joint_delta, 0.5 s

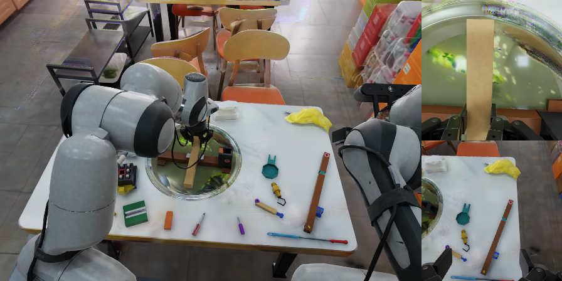R joints -5 -63 -6 -159 -1 124 -10, 350 -335 400, 48 0 -88, 2 -100 1, 89. L joints -20 33 4 -109 -2 141 -11, 602 115 32, -1 2 -100, -7 -100 -2, 31. Camera -120 -2 952, 63 5 -78, 8 -100 0

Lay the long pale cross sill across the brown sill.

L499506503502497503502469
